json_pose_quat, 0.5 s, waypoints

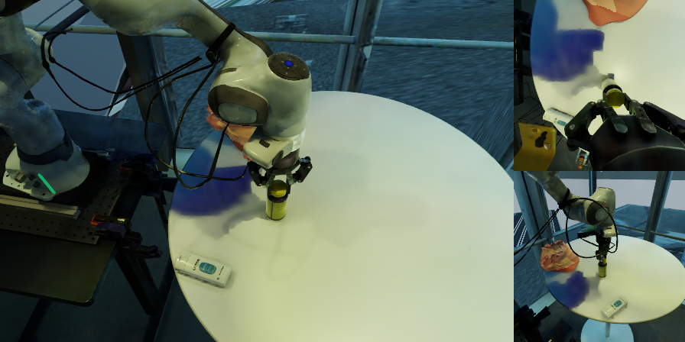R 602 -31 102, 0 0 -100, 96 29 0, 41. Camera 655 -604 862, -11 63 -77, 98 18 0
{"arm": {"position": [0.602, -0.031, 0.102], "rotation": [0.002, -0.594, -0.804, -0.001], "gripper": 0.041}}

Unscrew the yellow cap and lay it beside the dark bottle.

{"arm": {"position": [0.602, -0.038, 0.123], "rotation": [0.001, -0.595, -0.803, -0.002], "gripper": 0.001}}
